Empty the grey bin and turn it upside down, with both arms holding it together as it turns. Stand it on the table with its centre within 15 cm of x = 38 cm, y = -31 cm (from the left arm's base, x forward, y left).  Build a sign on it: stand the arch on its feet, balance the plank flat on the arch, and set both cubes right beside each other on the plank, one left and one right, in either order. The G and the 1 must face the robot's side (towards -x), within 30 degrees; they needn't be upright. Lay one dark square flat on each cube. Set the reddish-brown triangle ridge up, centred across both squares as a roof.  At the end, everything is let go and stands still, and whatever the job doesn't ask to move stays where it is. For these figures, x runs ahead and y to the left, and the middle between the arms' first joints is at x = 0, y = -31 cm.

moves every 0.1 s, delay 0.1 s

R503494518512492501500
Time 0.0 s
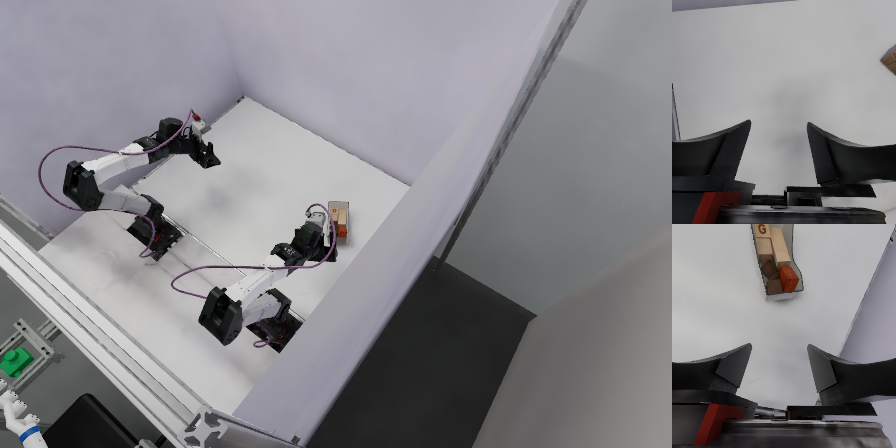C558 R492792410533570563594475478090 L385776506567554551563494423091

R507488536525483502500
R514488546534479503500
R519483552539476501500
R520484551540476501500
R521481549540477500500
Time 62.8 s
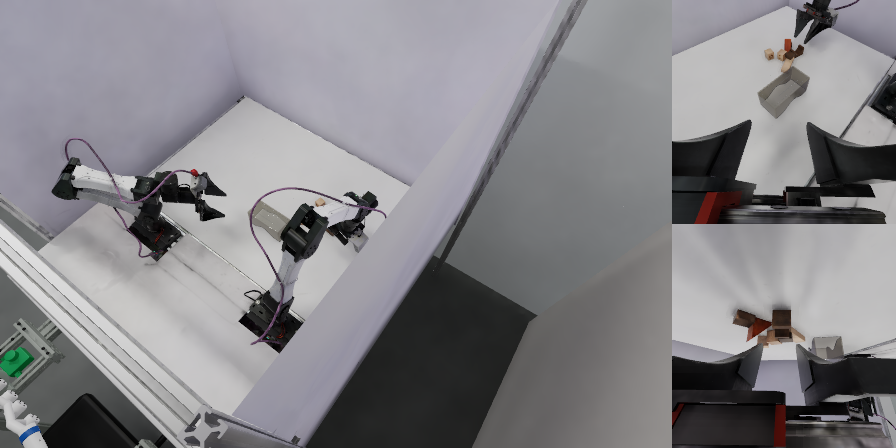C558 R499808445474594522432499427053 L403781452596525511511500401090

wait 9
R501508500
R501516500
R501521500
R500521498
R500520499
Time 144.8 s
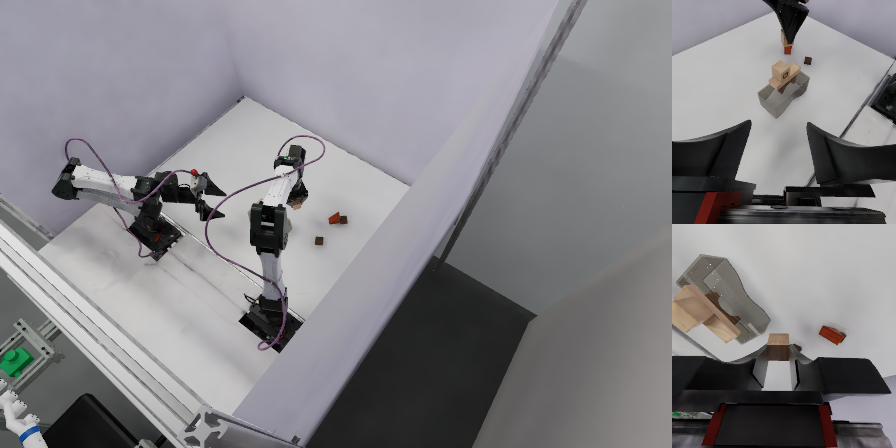C558 R460787456484595525587502550030 L403781452596525511511500401090

R442478480503459501500
R447488484504463501500
R465508486502475502500
R481525485498485502500
R492526486497492501500
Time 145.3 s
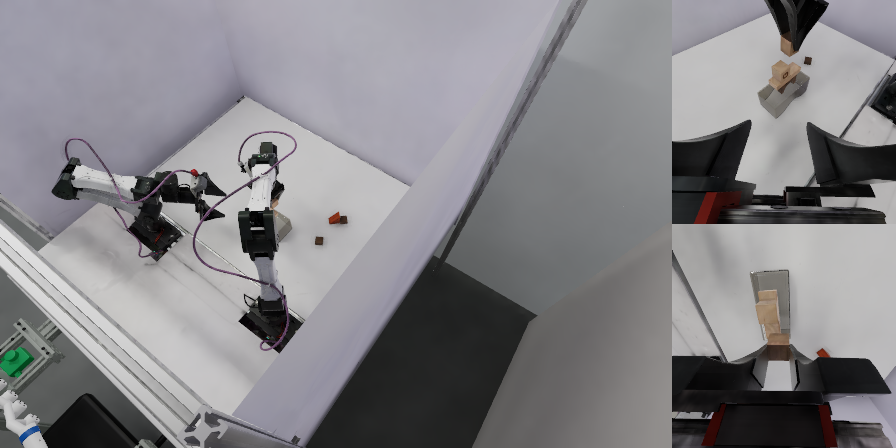C558 R443784451474595518560501580030 L403781452596525511511500401090

R496516493499496501500
R496505500502497501500
R497502500502498502500
R497502498
R497502497
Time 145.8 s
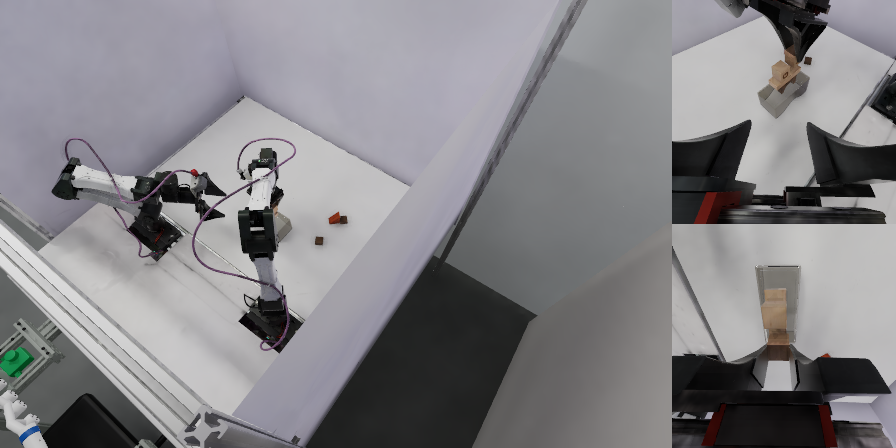C558 R443788450474595517559502581030 L403781452596525511511500401090

R496502496
R497500497
R498498499
R500497500
hold
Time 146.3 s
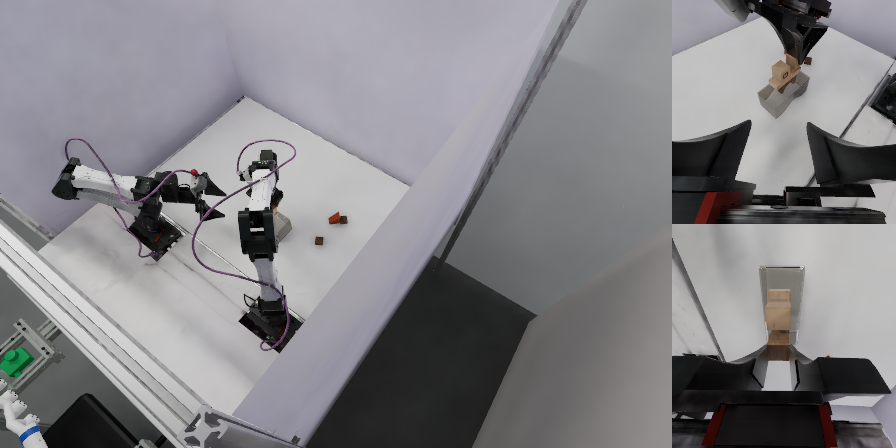C558 R442788450472595517558503582030 L403781452596525511511500401090

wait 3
R498501501
R496501503500500499500
R495501504
R494501506499500498500
R493500508
R493500509
R496503508498502498500
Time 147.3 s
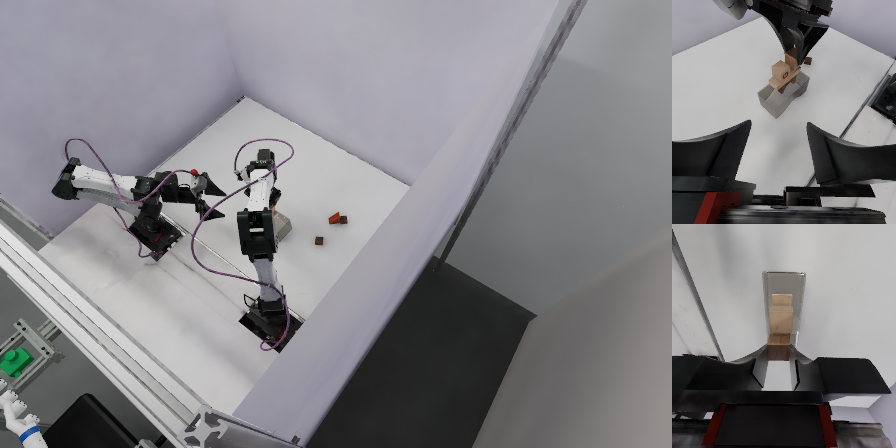C558 R440787451471594518556501583030 L403781452596525511511500401090

R499506504497502498500
R500508503497503498500
R501508503497503498500
R501509503497503498500
R501510503497502497500
R501510503497502497500
R501510503497502498500
R500510503497502498500
R500510503497502498500
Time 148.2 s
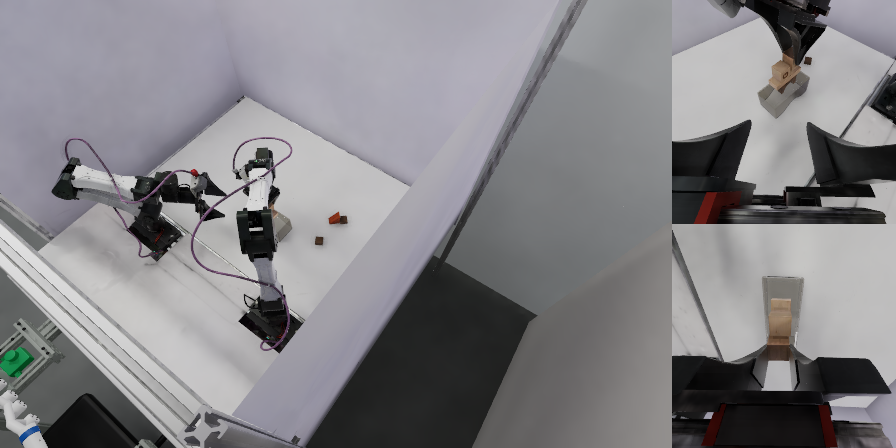C558 R439788451472594518556501583030 L403781452596525511511500401090

R500509503498502498500
R501504503
R501499503
R501497502
R500497501
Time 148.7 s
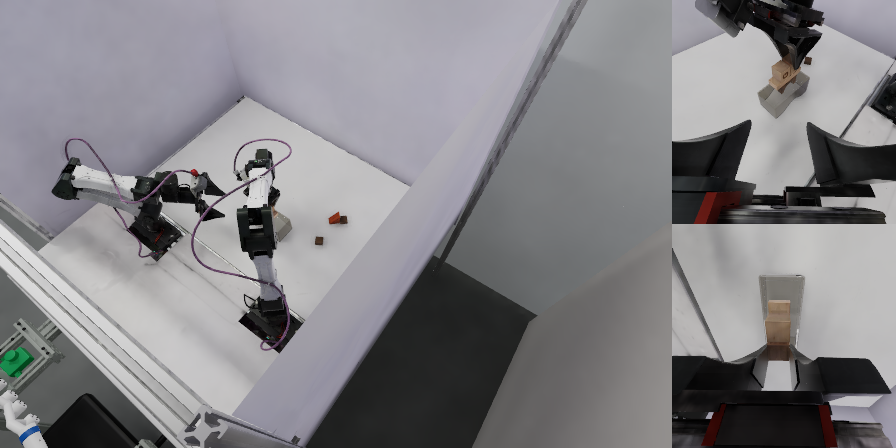C558 R440790452474595516557502582030 L403781452596525511511500401090

R500497501
R500497501
R500497501
R500498501
hold
hold
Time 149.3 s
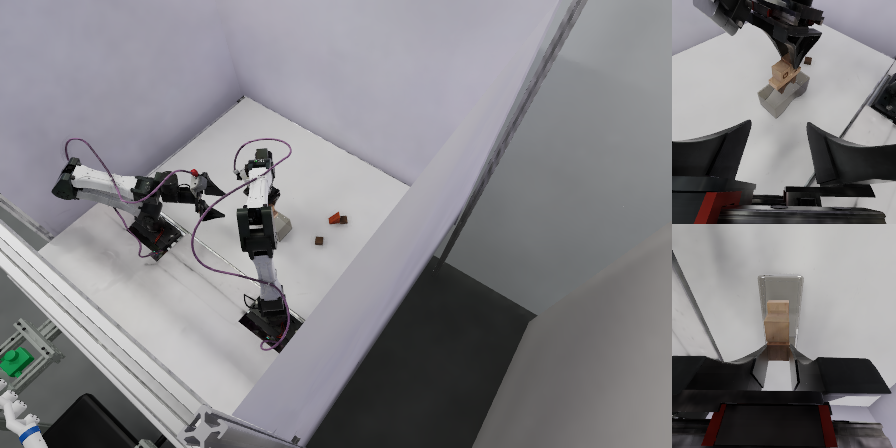C558 R440790452474595516557502582030 L403781452596525511511500401090

hold
R500499500500500500530
R500499500500500500530
R500499500500500500524
hold
hold
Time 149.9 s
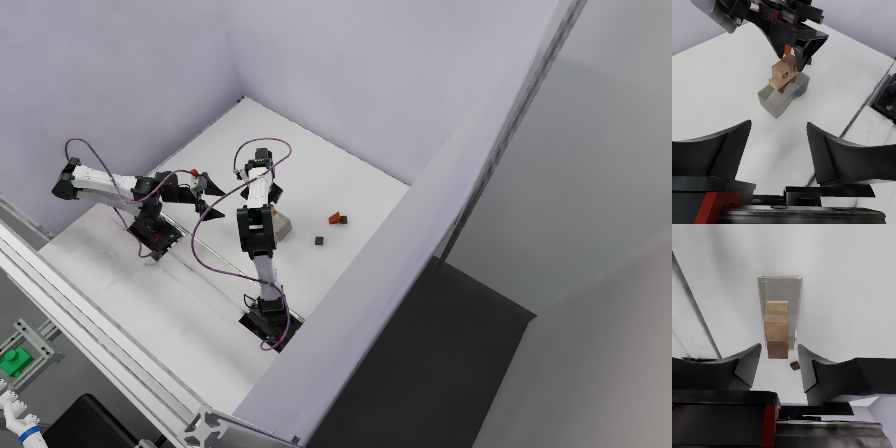C558 R440790452474595517557502582059 L403781452596525511511500401090

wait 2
R500492494497501500500
R501484489495501500500
R505470491497506500500
R509463493498510500500
R529477490500520500494
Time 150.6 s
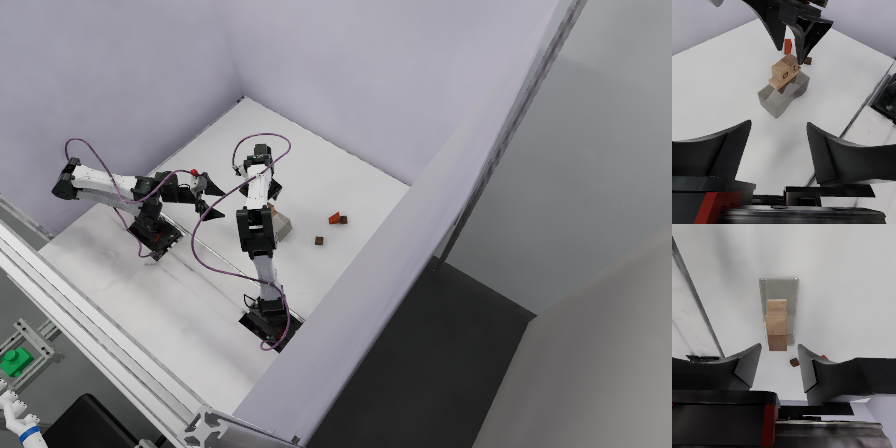C558 R439782453474595519559501580059 L403781452596525511511500401090

R548491487501528500494
R564512480500534500500
R568523479501537500500
R563531482503536500500
R560535485504536500500
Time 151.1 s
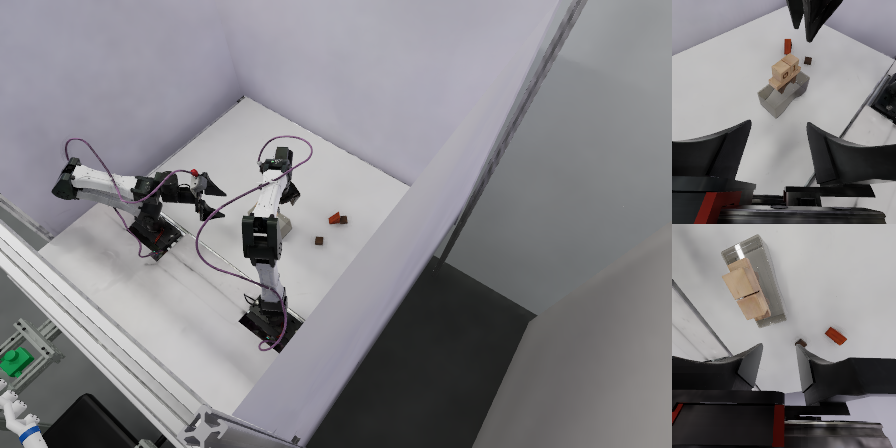C558 R460784445482595527585501552054 L403781452596525511511500401090

R559537488505536499500
R559539490506537499500
R555543491506536499500
R552546491505536499500
R535547490502528499500
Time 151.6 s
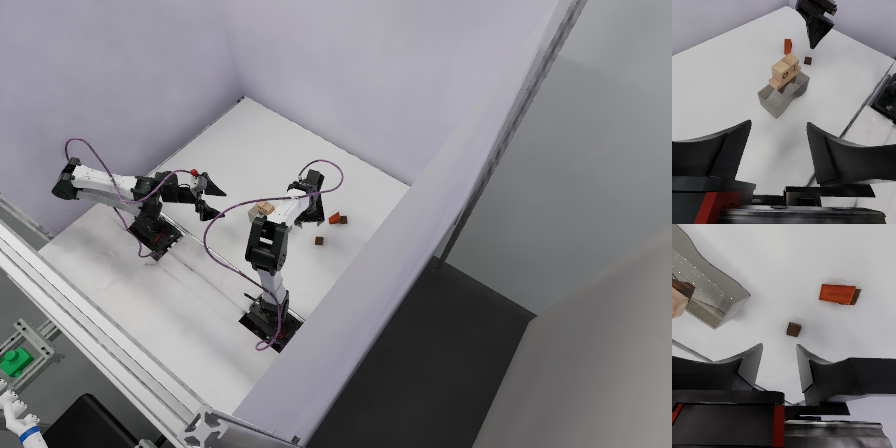C558 R481800438496595532600502509054 L403781452596525511511500401090

R521548489499520500500
R509538492498511500500
R503526495498506500500
R502514498500504499500
R503509498
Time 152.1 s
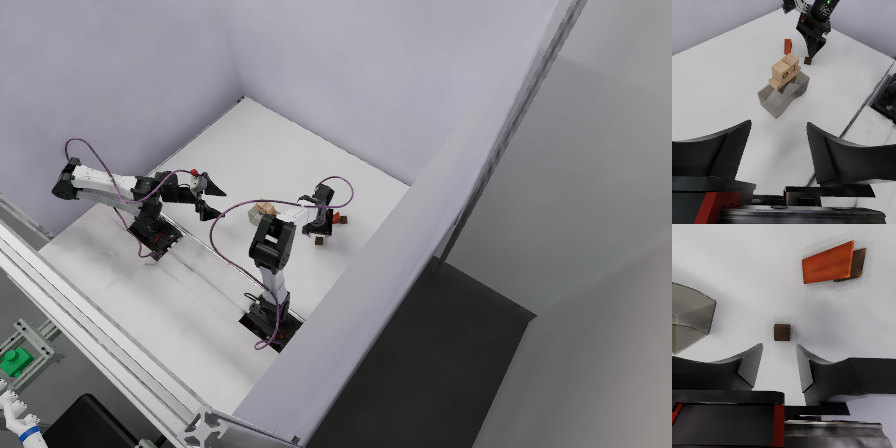C558 R485810436500594533600502494054 L403781452596525511511500401090

R502509496
R501510494
R500508494
R500505496
R501503498
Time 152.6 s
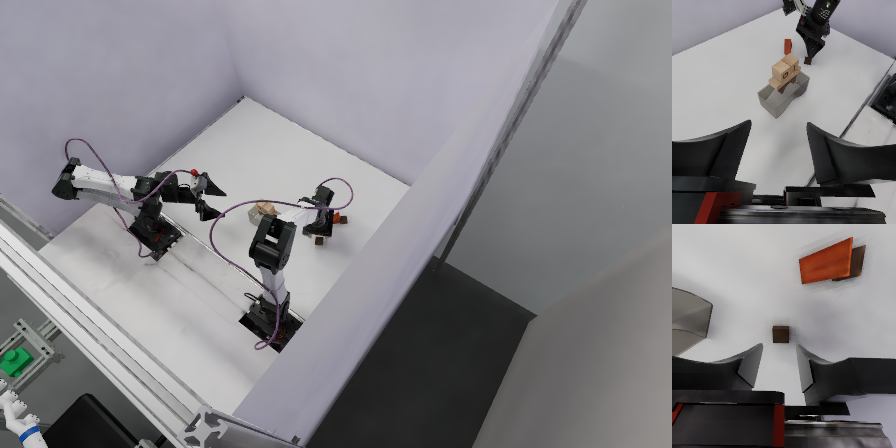C558 R485812435501595533600501492054 L403781452596525511511500401090

hold
hold
hold
hold
R500508499
R500513500
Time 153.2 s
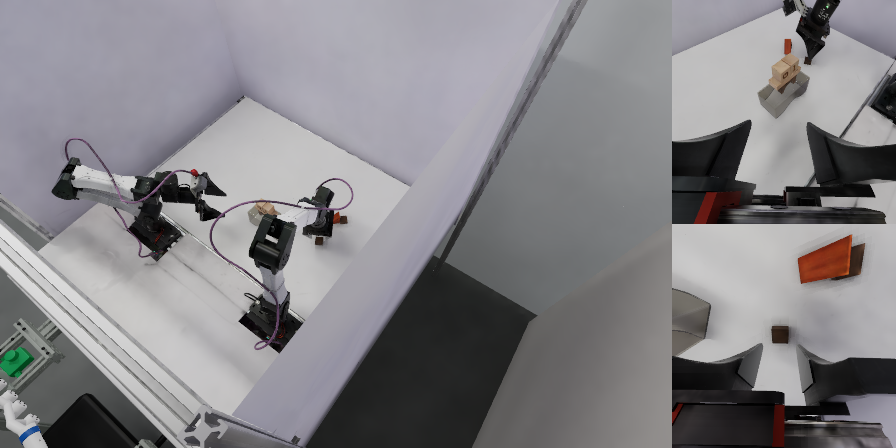C558 R486812435502594533600501491054 L403781452596525511511500401090

R500516500
R500514501
R501510503
R501505504
R501505504
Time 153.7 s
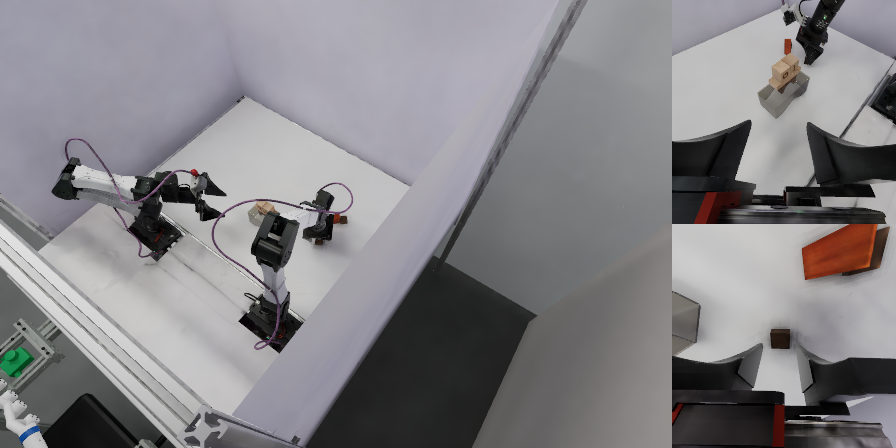C558 R485818434501595531600501491054 L403781452596525511511500401090

R501506503
R501509502
R500508501
R500505501
R501501502
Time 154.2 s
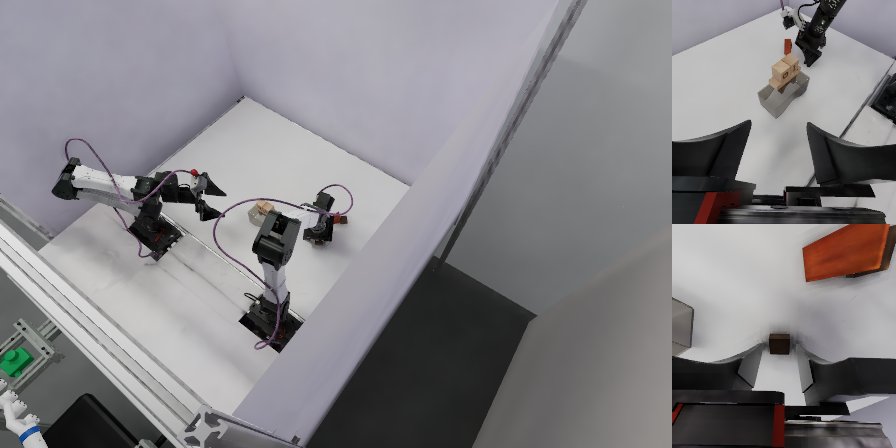C558 R486820434501595532600501491054 L403781452596525511511500401090

R501501502
R501501502
R500501502
R501501502
R501501502
R500501502
R501500502
R501500502
R500500502
R500500502
R501501502
R500500502501499500494
R500500501500499500494
R499501499499499501488
R499500498499499501488
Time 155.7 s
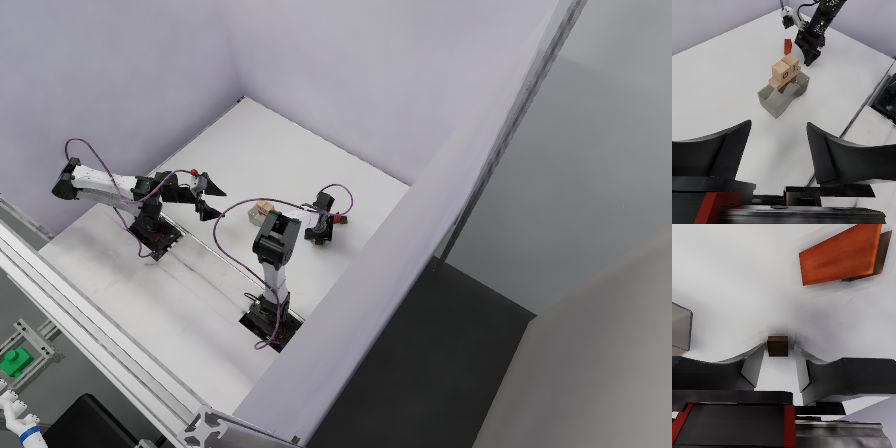C558 R486820435503594533600500491046 L403781452596525511511500401090

R499500498499499501488
R498500498499500501488
R498501497498500501488
R498501498498500501488
R497501497498499501488
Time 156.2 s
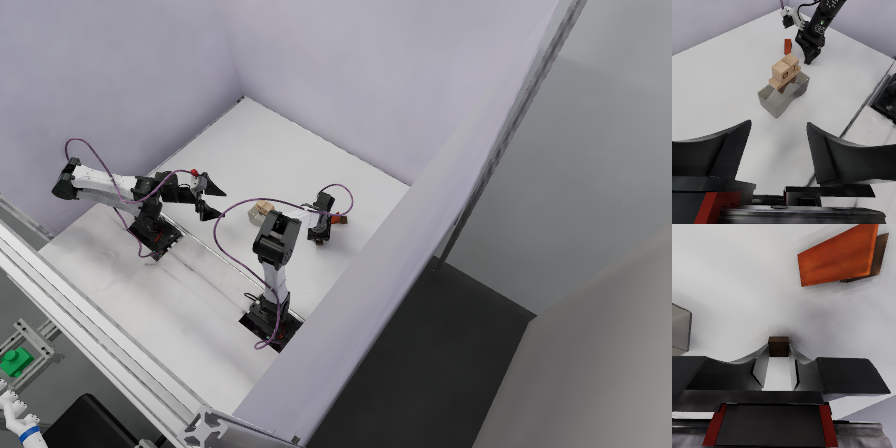C558 R487820435503594533600500491030 L403781452596525511511500401090

R498500498499499501494
R498500498499500501494
R494483490495499503494
R490465483492498504504
R486445487493492504500
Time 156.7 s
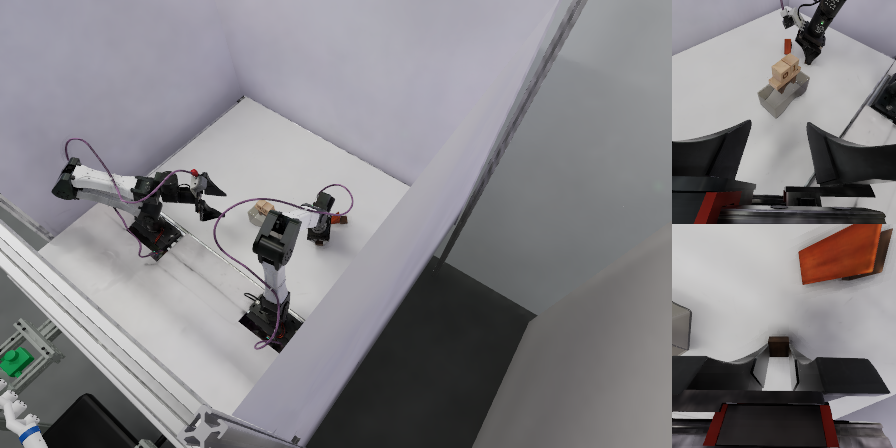C558 R485820432500596528600502491029 L403781452596525511511500401090

R486429498499486502500
R476424510503478500500
R463428514504472500500
R449438514502468501500
R445444513501468501500
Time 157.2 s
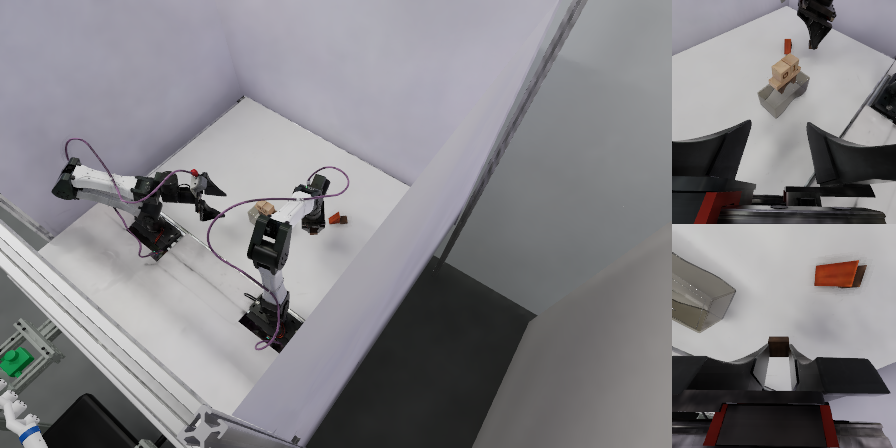C558 R477798437493596527599503515029 L403781452596525511511500401090

R445446513501468501500
R445448514501469501500
R444454515500468501500
R442461513499468501500
R441466515499468501500
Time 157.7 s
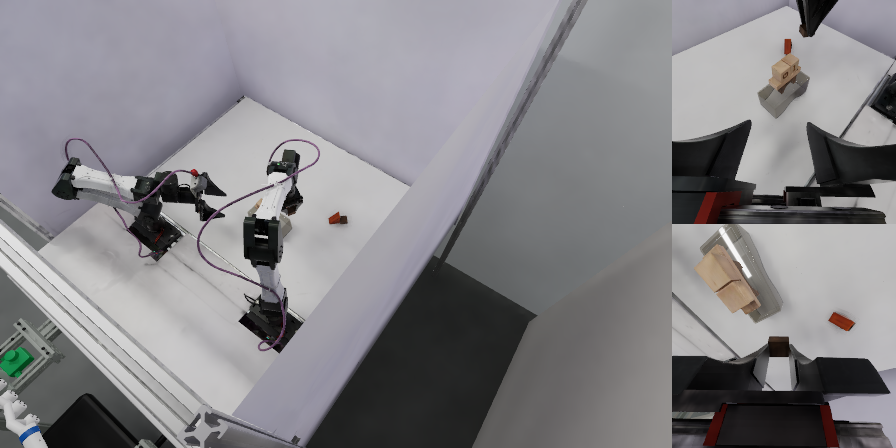C558 R456780447482596524585502553029 L403781452596525511511500401090

R440466517501468501500
R441477523504470502500
R443489526506471502500
R463511512503481502500
R481526502500490501500
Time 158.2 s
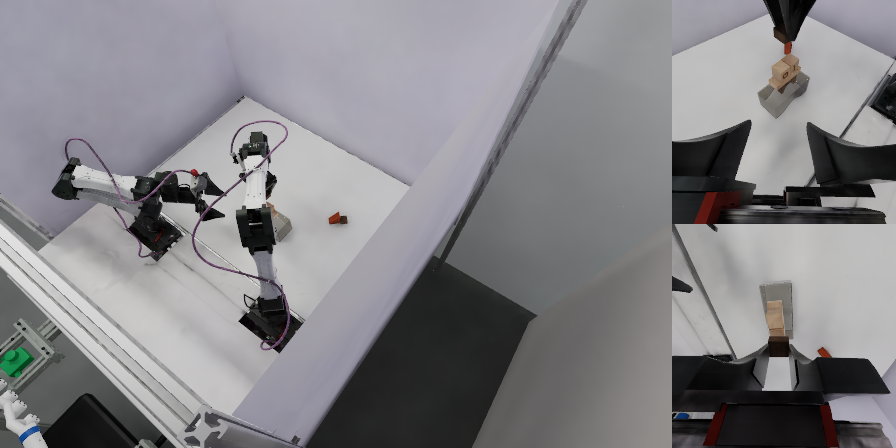C558 R435776457474595517560502580029 L403781452596525511511500401090

R494519498501496501500
R498506502504499501500
R497490509508499502500
R497487508508499502500
R498487505506499502500
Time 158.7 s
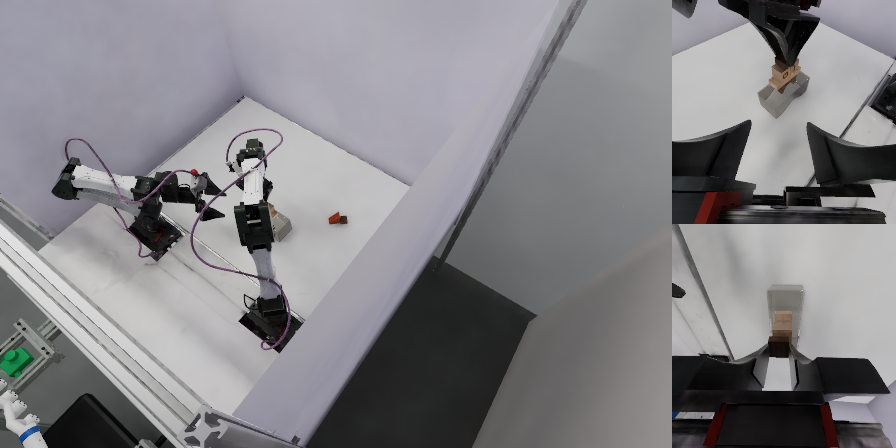C558 R434784455474596512558505581029 L403781452596525511511500401090

R498488504506499502500
R498488503505499501500
R498489502505499501500
R499491500503500501500
R499496500
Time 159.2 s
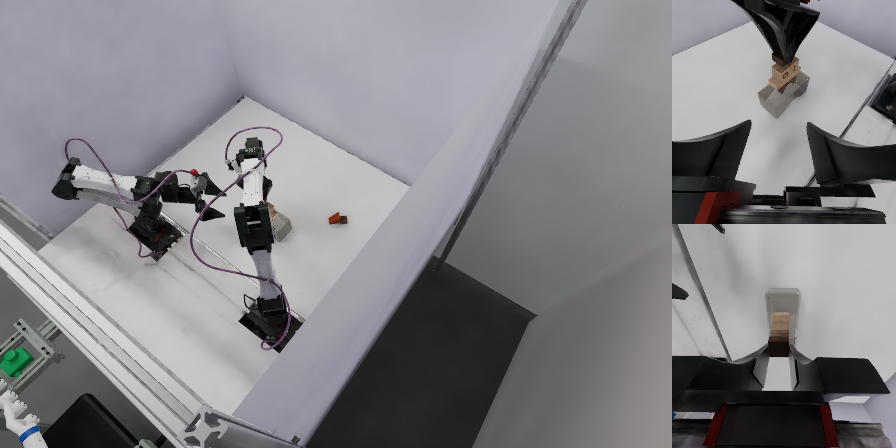C558 R433781456473595517557502582029 L403781452596525511511500401090

hold
R500503500
R500503499
R500503500
R500503499
R500503499
R500503500
R500503500
R500503500
R500503500
R499505501
R497507503
R497507503499500499500
R498509503
R498509503
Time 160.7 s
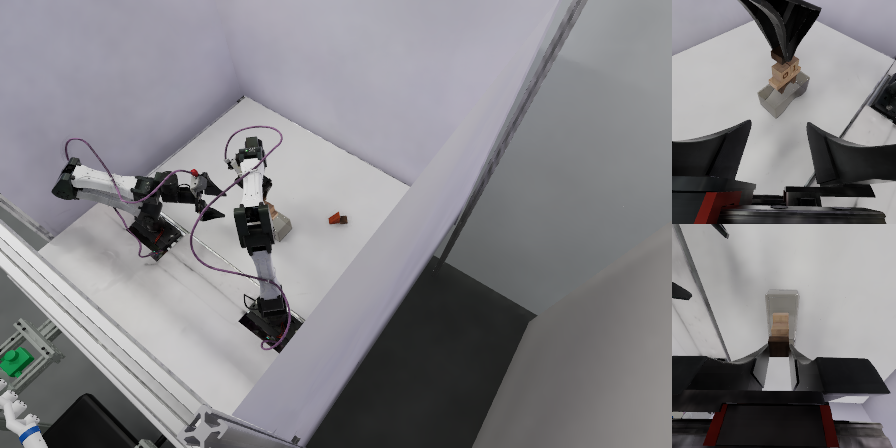C558 R433781456473595517557502582029 L403781452596525511511500401090

R499508503
R499508502
R499507502
R499507502
R498505502
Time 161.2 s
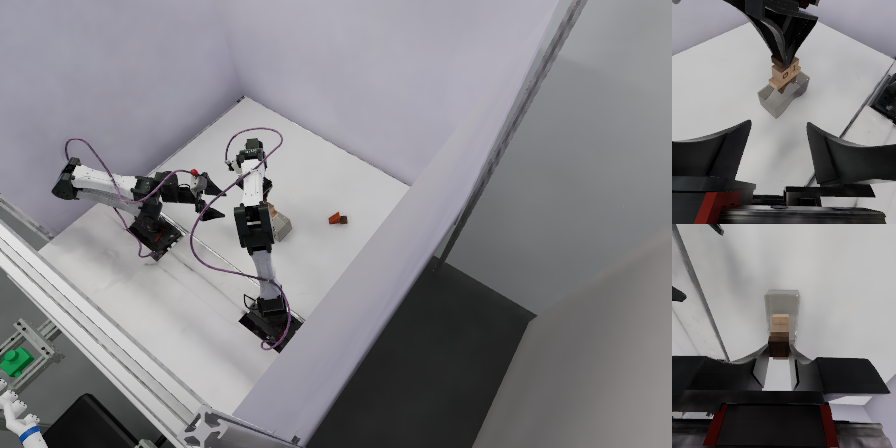C558 R433783456473595516557502582029 L403781452596525511511500401090

R499503503
R499502502
R499502502
R499502502
R499502501
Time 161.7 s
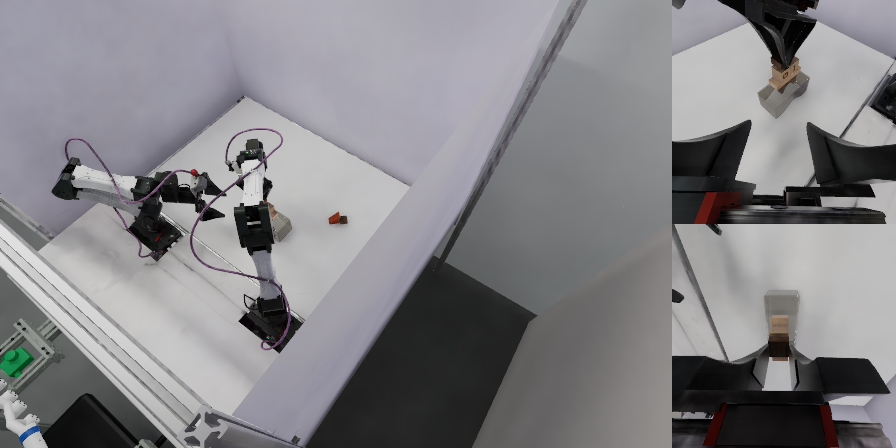C558 R433784457472595517557502582029 L403781452596525511511500401090

R499502501
hold
hold
hold
hold
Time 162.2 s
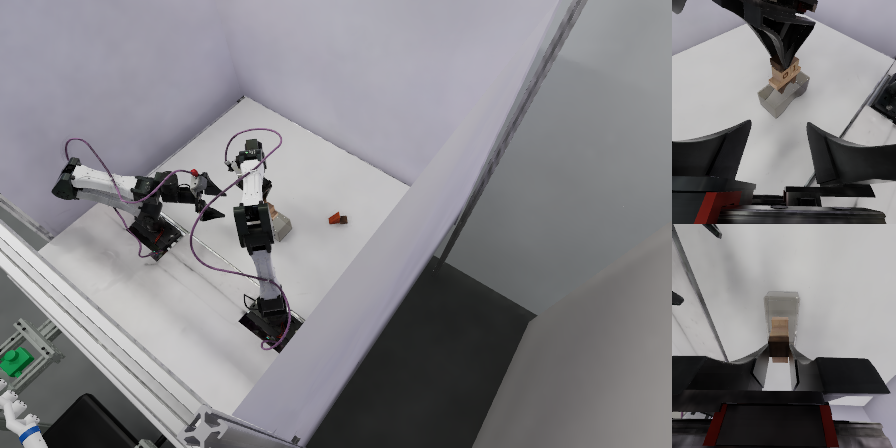C558 R433784457473595517557502582029 L403781452596525511511500401090

hold
hold
R500499500500500500531
R500499500500500500531
R500499500500500500524
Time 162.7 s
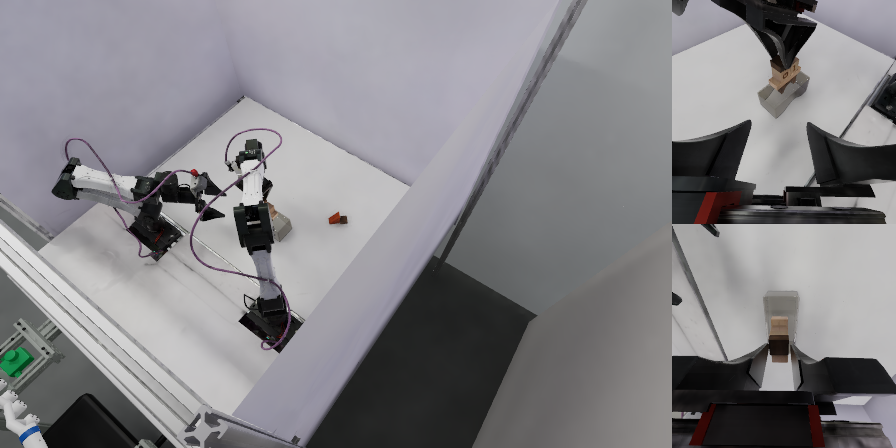C558 R433784457473595517558502582058 L403781452596525511511500401090

hold
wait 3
R501491495498501500500
R502482489495502499500
R504470490494507500500
R506461492495512500500
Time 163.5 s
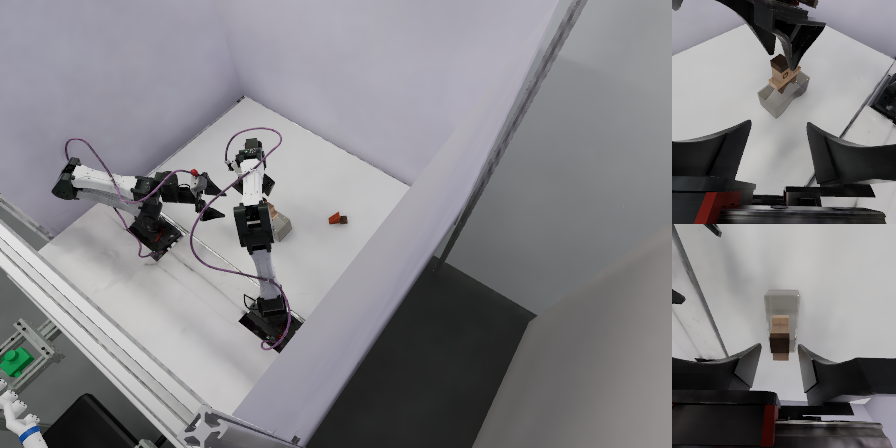C558 R433781457474595516559503581059 L403781452596525511511500401090

R518469495494523501494
R530481496492532502494
R543496496489540502500
R551504497488545502500
R551508498488546502500
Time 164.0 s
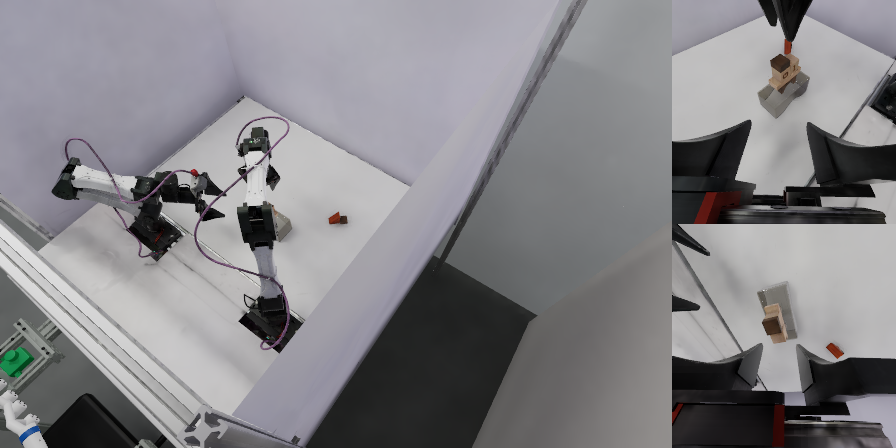C558 R442774458478596519583508555054 L403781452596525511511500401090

R549508498489546503500
R547509499490546503500
R547510498490546503500
R547512498490546502500
R546512499490546502500
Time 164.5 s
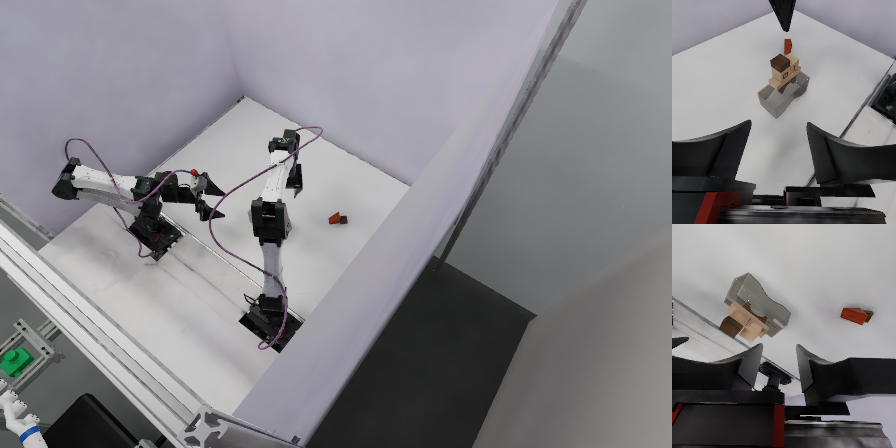C558 R460780458485598516599515501054 L403781452596525511511500401090

R546514499489547502500
R545514498489547502500
R545516497489547502500
R544517495489547502500
R543517496489547502500
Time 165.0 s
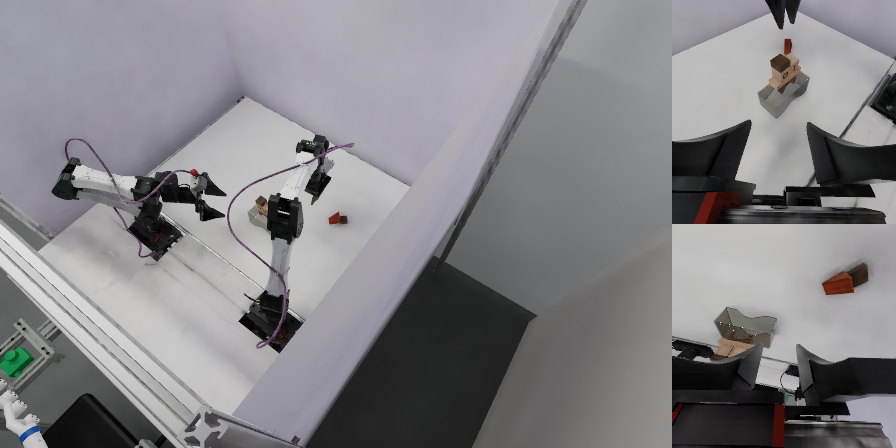C558 R477788459490599510583514446054 L403781452596525511511500401090

R543518496489547502500
R542520497489547502500
R541522496488547502500
R539524498490544502500
R536525499491541501500
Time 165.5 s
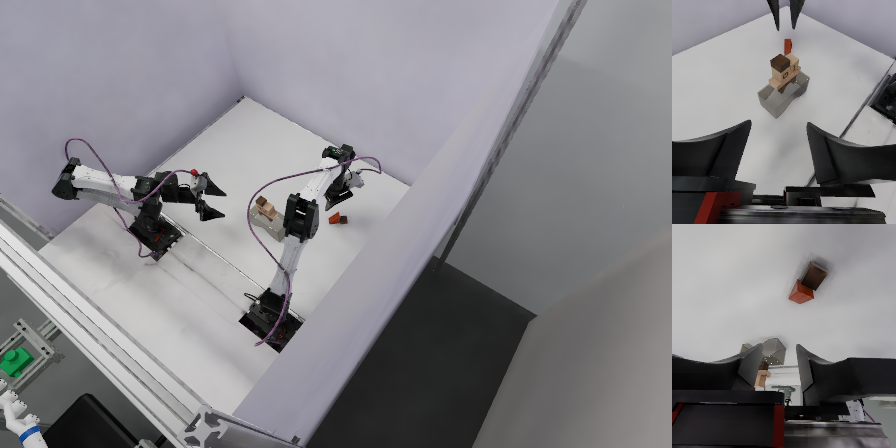C558 R493798462491600505541508409054 L403781452596525511511500401090

R524526495492531501500
R515526492492522501500
R507516492494513501500
R505510493496507500500
R504505495498504499500
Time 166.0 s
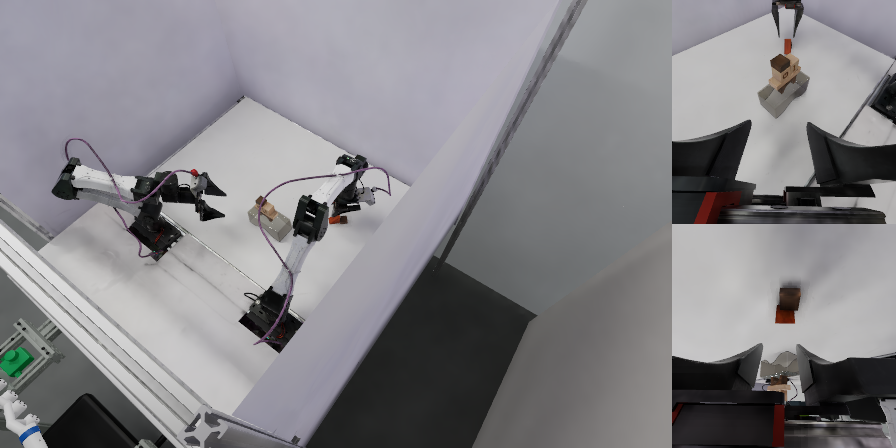C558 R499806461489599500515501401054 L403781452596525511511500401090

R503503494498502499500
R503501494
R503498495
R503497495
R502497496
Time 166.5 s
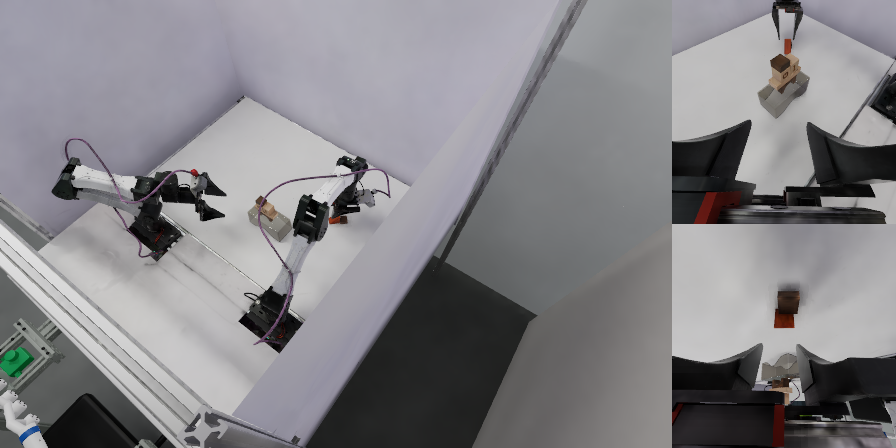C558 R499808460490599498514499401054 L403781452596525511511500401090

R502495497
R502495498
R501494499
R500494500
R500494501
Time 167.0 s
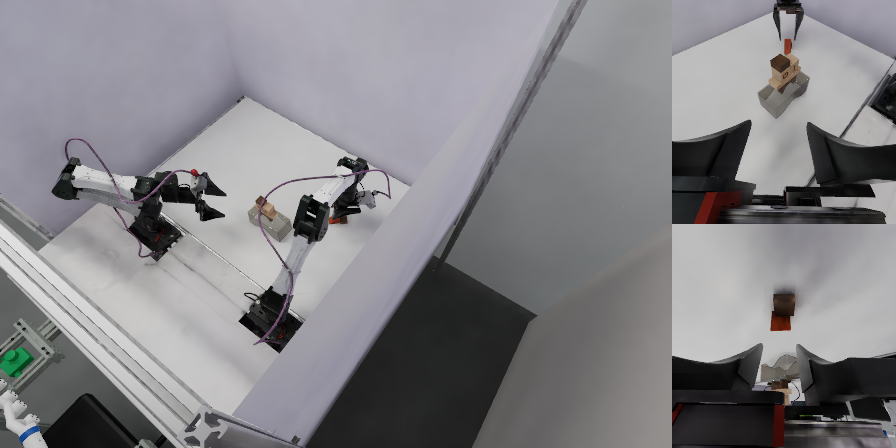C558 R499809459490599497513498401054 L403781452596525511511500401090

R500495501
R500495501
R500497501
hold
hold
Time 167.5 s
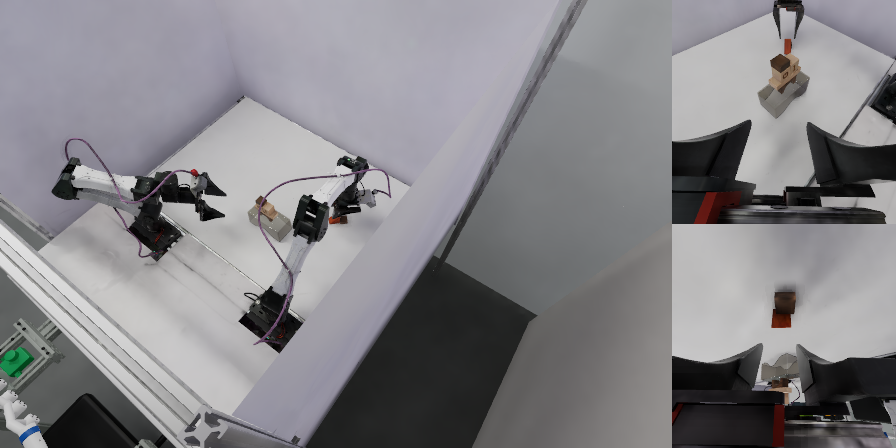C558 R500807460491600498513500401054 L403781452596525511511500401090

hold
hold
R499502500
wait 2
R499512499500499501500
R499520498500498501500
R499525497500497501500
R502517502502497499500
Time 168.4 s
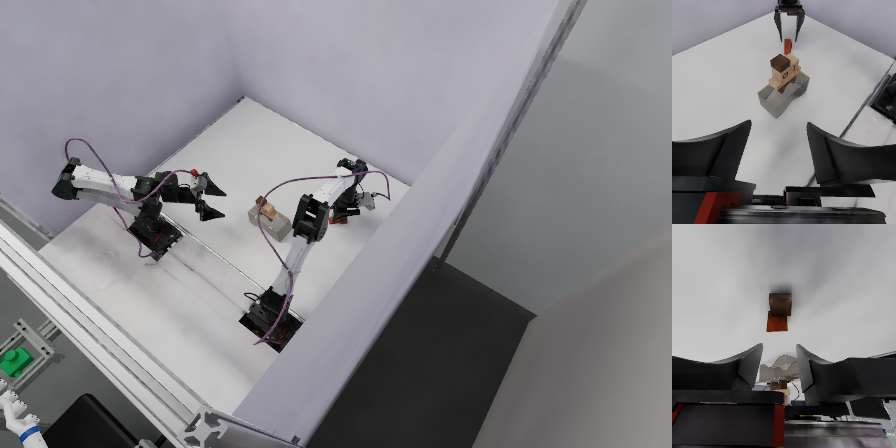C558 R498812457488599494513496401054 L403781452596525511511500401090

R504512506504497498500
R504509506504497498500
R503509504503497499500
R503508504503498499500
R503506504503498499500
